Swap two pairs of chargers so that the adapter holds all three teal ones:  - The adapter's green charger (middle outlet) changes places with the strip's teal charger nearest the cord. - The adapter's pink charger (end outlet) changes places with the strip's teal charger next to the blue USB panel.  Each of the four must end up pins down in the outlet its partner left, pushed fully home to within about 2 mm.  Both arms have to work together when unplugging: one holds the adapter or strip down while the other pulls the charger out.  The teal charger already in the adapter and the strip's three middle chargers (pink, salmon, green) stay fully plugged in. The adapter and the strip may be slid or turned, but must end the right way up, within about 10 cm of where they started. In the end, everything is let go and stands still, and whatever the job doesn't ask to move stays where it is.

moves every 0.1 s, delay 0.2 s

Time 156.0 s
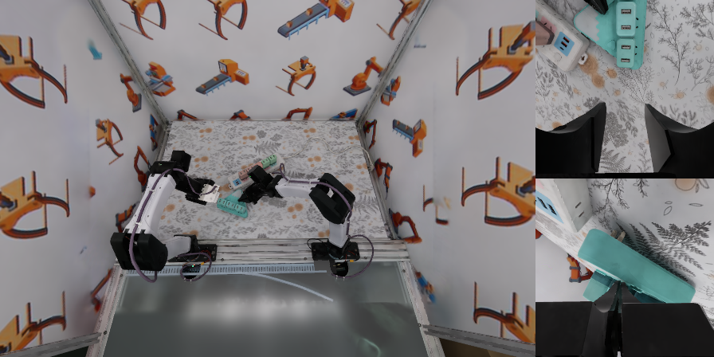C561 R466726346440579513554552434005 L437699339552585507470526408044

R501448505507497513506 L499495493
R496447505507497514500 L499495494
R492442507508496517500 L499495494
R489437509510496518500 L499495495
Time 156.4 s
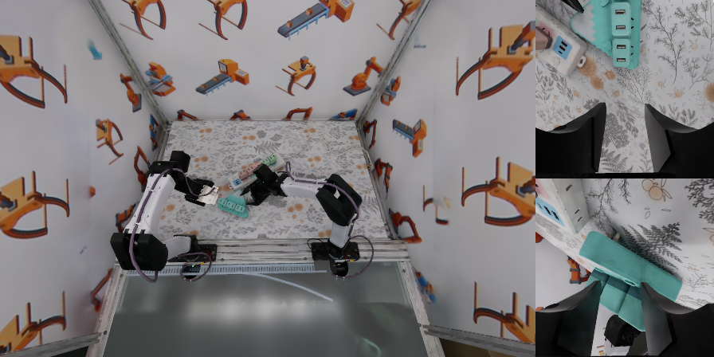C561 R472726346443581513555550433044 L437699338552585505467526409044

R488436509510496519500 L500496496
R487437508510496519500 L500498497
R487439508509496519500
R484441508509496519500
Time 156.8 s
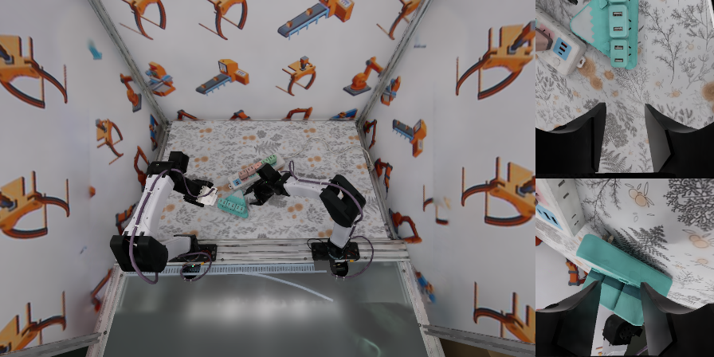C561 R475725347444582514555549433044 L437698337553585505467526409044

R481441508509496519500
R479442507509495519500
R479441507509495520500
R478441507509495520500
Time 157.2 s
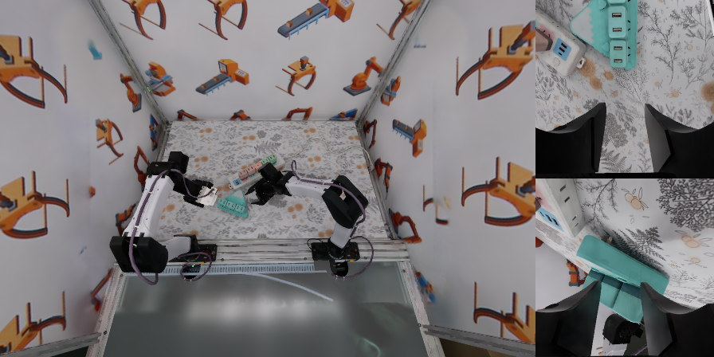C561 R477724347445582514555549432044 L437697337553585505467526409044

R478441507509495520500
R479444507509496519500
R480453508509496516500
R482465508507497513500
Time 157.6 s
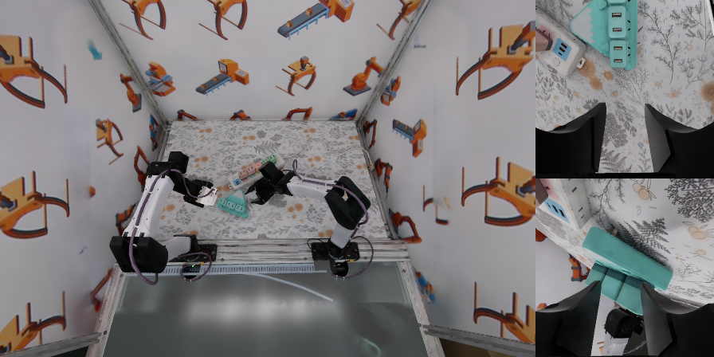C561 R477720347441580514554552433044 L437697337553585505467526409044

R486477507505498509500
R492488505503499505500
R496494503502500503500
R498497503
